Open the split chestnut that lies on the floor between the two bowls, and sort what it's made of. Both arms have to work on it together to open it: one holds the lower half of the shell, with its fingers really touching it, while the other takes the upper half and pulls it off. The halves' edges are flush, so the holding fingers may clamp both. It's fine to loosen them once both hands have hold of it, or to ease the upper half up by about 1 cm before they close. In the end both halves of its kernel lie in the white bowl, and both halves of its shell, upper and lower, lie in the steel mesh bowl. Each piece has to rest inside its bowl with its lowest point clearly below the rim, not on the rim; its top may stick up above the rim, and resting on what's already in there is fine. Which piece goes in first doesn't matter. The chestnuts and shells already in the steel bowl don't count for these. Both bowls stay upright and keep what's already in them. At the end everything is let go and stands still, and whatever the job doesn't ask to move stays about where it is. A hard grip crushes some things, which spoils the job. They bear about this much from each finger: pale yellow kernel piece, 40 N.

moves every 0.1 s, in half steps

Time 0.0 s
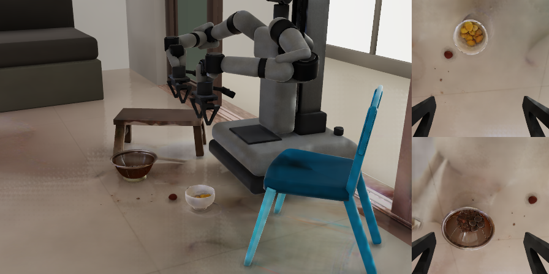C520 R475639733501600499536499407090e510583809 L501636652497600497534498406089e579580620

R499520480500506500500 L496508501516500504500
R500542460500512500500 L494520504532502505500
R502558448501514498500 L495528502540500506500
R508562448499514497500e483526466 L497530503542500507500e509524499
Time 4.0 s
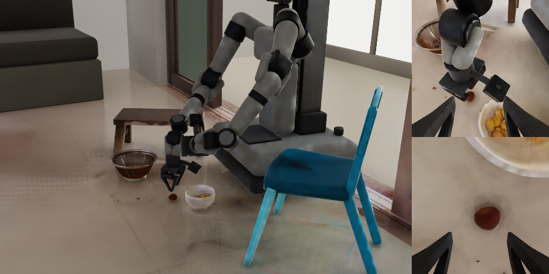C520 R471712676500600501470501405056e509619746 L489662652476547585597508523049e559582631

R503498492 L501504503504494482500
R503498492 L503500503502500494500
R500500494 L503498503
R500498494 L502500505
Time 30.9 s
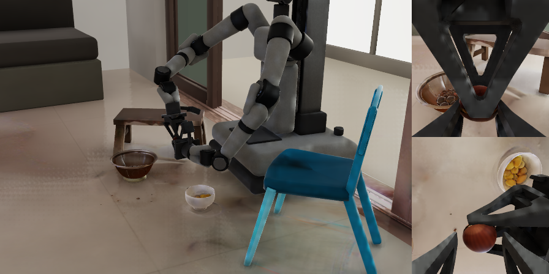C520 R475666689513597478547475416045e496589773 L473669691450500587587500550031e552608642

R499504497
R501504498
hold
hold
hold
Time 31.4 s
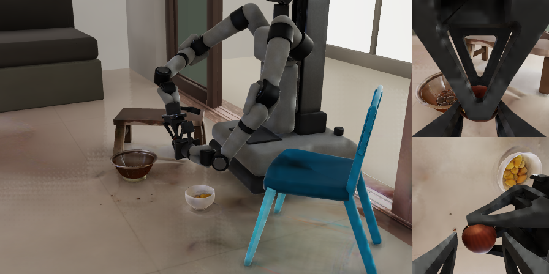C520 R475666689513597478547475416045e496589773 L473669691450500587587500550031e552608642

hold
hold
R500500500500500500473
R500500500500500500473
R500500500500500500484
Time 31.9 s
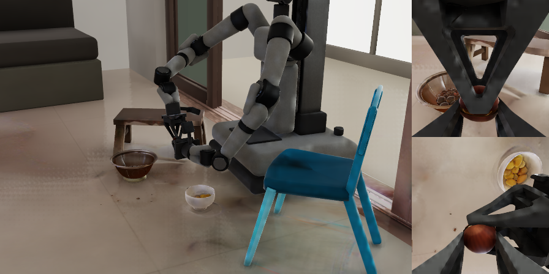C520 R475667689512597478547475416031e496589773 L473669691450500587587500550031e552608642

R500500500500500500488
R500500500500500500488
R500500500500500500488
R499494502
R499488502
R499484504
R497480503
R495464507
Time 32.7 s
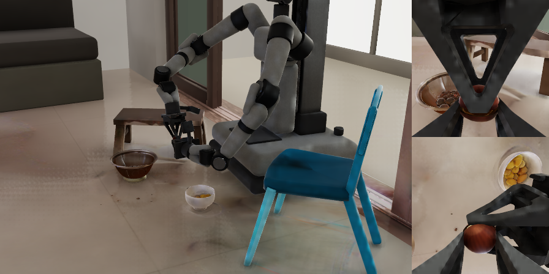C520 R474665689513597478547475415031e496588773 L473668691451499587587500549031e552608642

R495450507
R496460505 L499504496
R497486508 L499502497
R501500509
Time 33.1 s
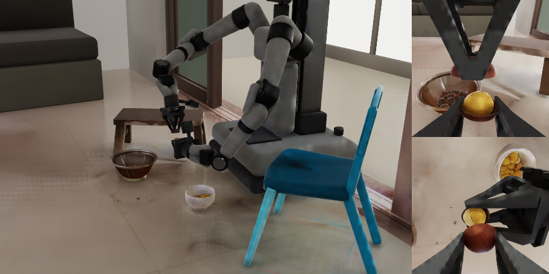C520 R473659689512597477547474416031e495584774 L473668691451500587587500549030e552608642

R502500507
R504500506
R502500505
R503500503
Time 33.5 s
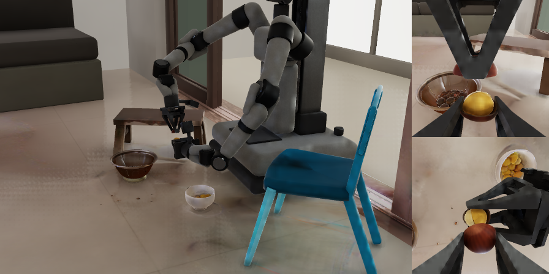C520 R473659690512597477547474416031e496585775 L473668691451500587587500549030e552607642

hold
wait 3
R481516518502510501506 L515512482488502493506
R461532537503520503500 L531524462477504487500
R459534538503522503500 L527520455476502489500
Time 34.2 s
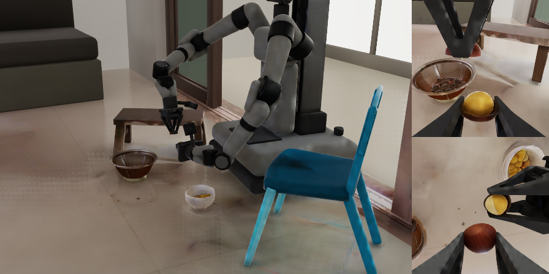C520 R470663694510597478541476412031e496585777 L477673687453511588588498548030e553604640

R454534539504524506500 L520516452476502491500
R448532537502526507500 L530520458472506488500
R455530537502522505500 L527518465476504489500
R455534543504524506500 L519524458477502492500
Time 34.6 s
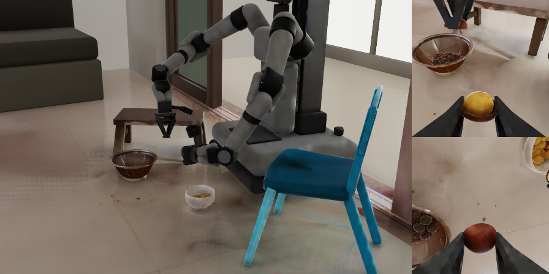C520 R464668700505598479530479407031e497587780 L483677681457527586589499545030e555597636

R449534541504526508500 L523538461477504492500
R455530537502522505500 L524538468479504493500
R454532539502522505500 L520544467479502493500
R450534539502526507500 L519550464479502493500
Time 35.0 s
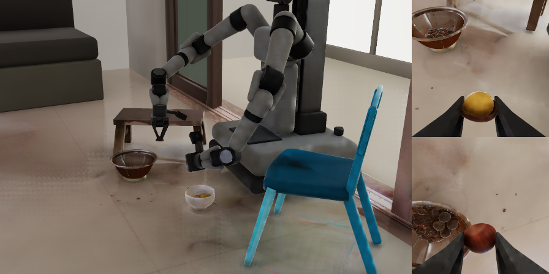C520 R455675708498598481514482403031e498589783 L488686673461543582590499543030e555595636

R455532537502524505500 L519548466479502493500
R455534541504522506500 L522550474482504491500
R452534540504524508500 L524556475480504491500
R455528535502522507500 L520550473482502491500
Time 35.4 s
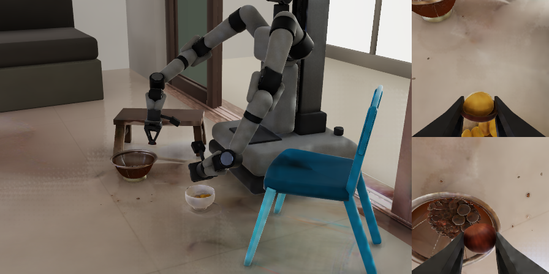C520 R446682715492599485499485401031e499592784 L492696666466557575591500542030e554597637

R457532537502522505500 L519536483489502494500
R449534541502526505500 L512526491492502497500e504512499
R455530537502524505500 L508520496494502498500
R465530526502520505500e504526495 L502510501
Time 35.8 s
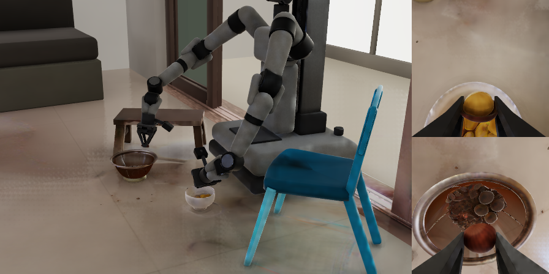C520 R438688724487599489483487402031e499595783 L496701665470562573592499540030e554598638

R465528521502518507500
R466528524502518505500
R475524521501512503500
R476516513501510504500
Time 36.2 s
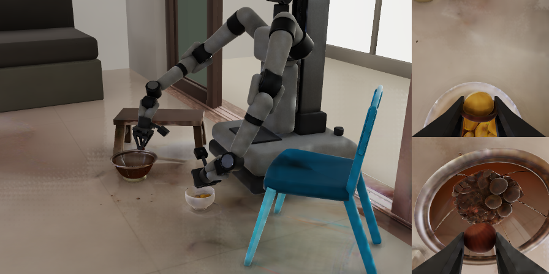C520 R433692729484598493473488404031e500599782 L495701665469562573592499540030e554599638

R478510507501510504500
R483510507501508504500
R485510507499506502500
R485508505499506502500
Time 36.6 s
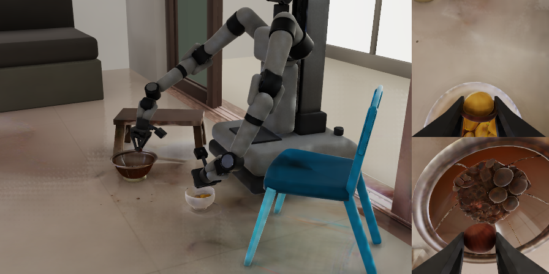C520 R430694731482598494469488406031e499600781 L495701665469562572592499540030e554599638

R486506503499506502500
R489506500499504504500
R486508503501506504500
R488506504
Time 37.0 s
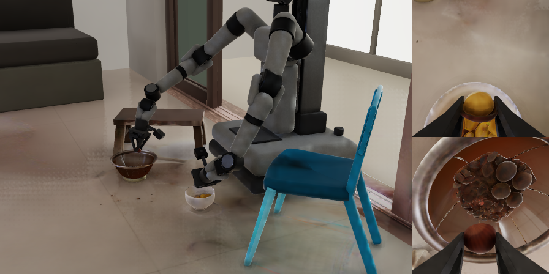C520 R428696733481598495465488407031e499601780 L495701665469562572592499540030e554599638

R491504501
R494500498
R495500496
R495500496
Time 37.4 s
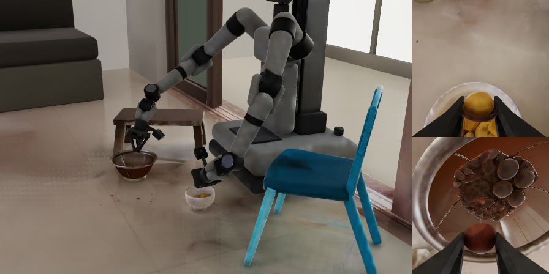C520 R428696733481598495465489407031e499601779 L495701665469562572592499540030e554599638

R497500497
R497500497
hold
hold
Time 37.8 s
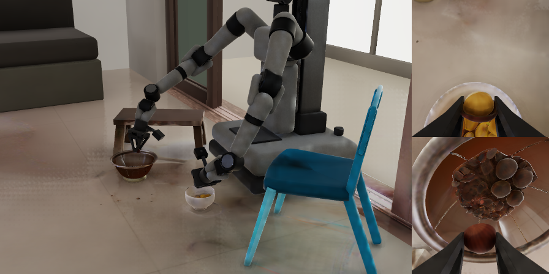C520 R428696733480598495465488407031e499601779 L495701665469562572592499540030e554599638

hold
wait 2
R501498498496516499500 L504516489487500495500
R504498495492532497500 L509534480474500489500
R510506491493534495500 L509534480469502487500
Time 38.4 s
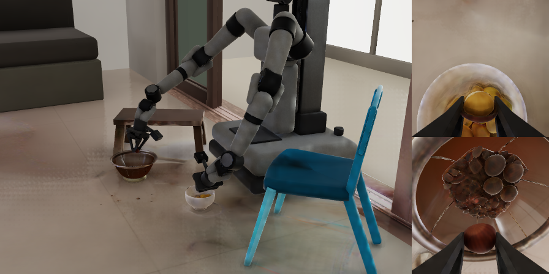C520 R427695731479598494452484414031e500603780 L498707661472571564591498542030e553597638

R510518502495532496500 L501522485468504488500
R508546503497518497500 L497512490468504488500
R506568496497506497500 L497506490466502488500
R502550494 L495498496479502493500
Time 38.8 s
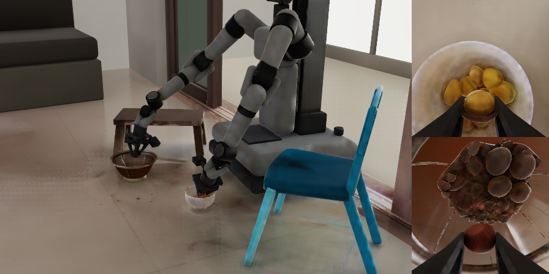C520 R426704733479598496441484421031e501607776 L499711658480586547591499541030e550592639

R510544484 L492496499481502493500
R499542485 L498500495472502488500
R496536492 L499498497467502486500
R509528488 L490490509468502488500
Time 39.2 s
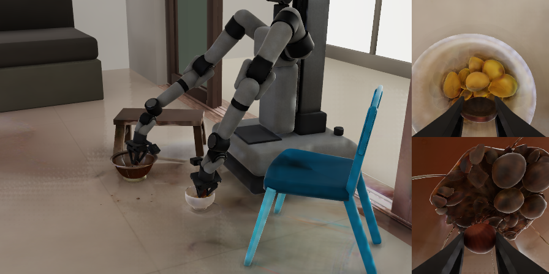C520 R426712733479598495441484421031e501610768 L499711657488595529591499541030e547587641

R507512488499498497515 L492482505477502492500
R503500492500498500515 L495476502487502495500e499478497
R503478497500498500510 L496456501509500505500e524472475
R505458498 L499440497528500512500
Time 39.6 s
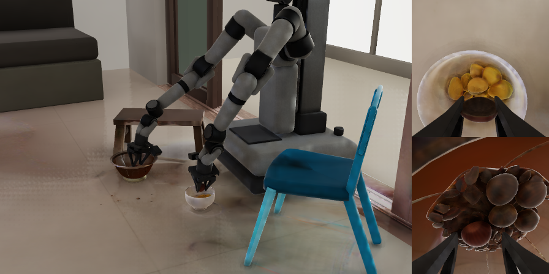C520 R428711729480598493442483420044e501610769 L498706660488595527592500540030e547583641

R501426509 L492436499535498515500
R500404519 L485440507535498515500
R518416502503486499500 L479440529539498516500
R534436489501474498500 L480444537541498517500
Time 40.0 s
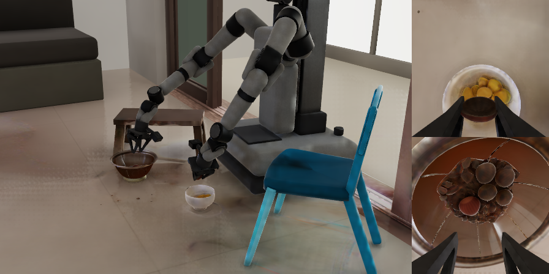C520 R429695728480598492447482417044e500602781 L494694662476584549591501542030e553579635

R551458472499466496500 L481450534537498516500
R558468464498464493500 L489456530536498513500
R538478478500476494500 L494470521525498507500
R534474476499474496500 L493468521524498509500
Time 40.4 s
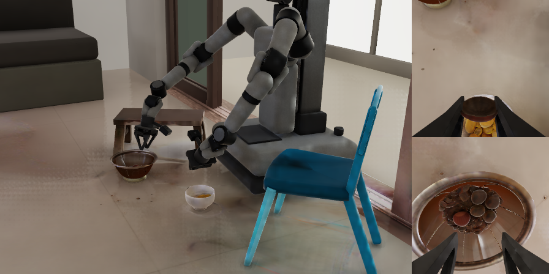C520 R438689721485598487465482408044e500598785 L491686667468570564590501543030e556581633

R545470470499468496500e500488511 L486460527531498513500
R540478472499474496500e502494511 L488468521524500509500
R539478476499474497500 L493474521524500509500
R542472473499468497500 L487464523529498513500
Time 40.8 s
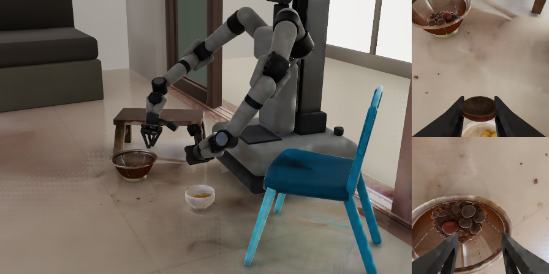C520 R445685716490598483480481404044e500596786 L488680671463557574590500544030e558583632

R536476477499474497500 L489474517524498511500
R534474472499474497500 L489492524524500509500
R546472466499466496500 L480498531529498513500
R541478468499472497500 L487502531524500511500e502554507
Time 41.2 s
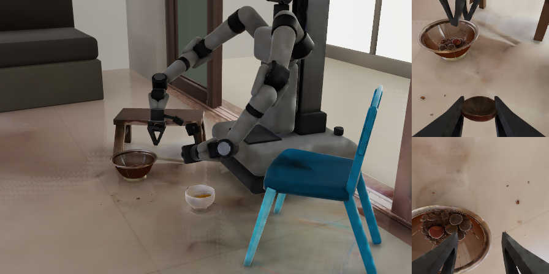C520 R453679709496598480500480402044e499594785 L483676675456537582588501547030e558592633

R540472461498472499500 L491506542524502511500e502560513
R547472464499466497500 L482504543529500515500
R541478468499472496500 L490506535524500511500
R541474464499472497500 L491508542526500510500
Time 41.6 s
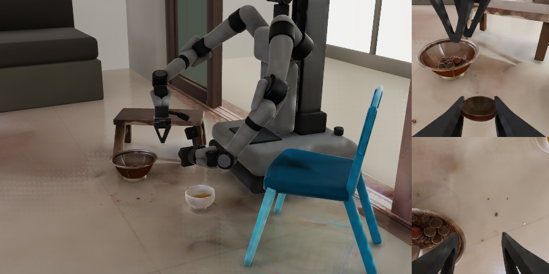C520 R460674703502598478518478404044e498592782 L480677682453520586588500548030e558604637

R550470463498466495500 L479500541531500515500
R541478470499474497500 L483502530524498511500
R538476467499474497500 L498506533517502506500
R543478471499472497500 L497498520512502507500
